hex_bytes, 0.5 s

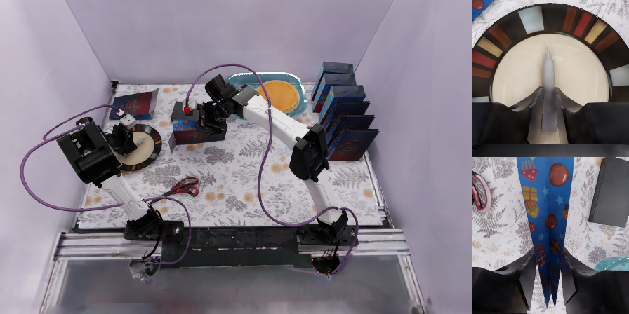R -88 773 557, -63 77 11, -4 -17 99, 29. L -403 909 568, 47 67 58, 77 1 -64, 17. Camera 942, 1 87 49, 100 -1 0

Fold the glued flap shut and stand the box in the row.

800800800800800800FFF89C85475F7CD7F17C4986
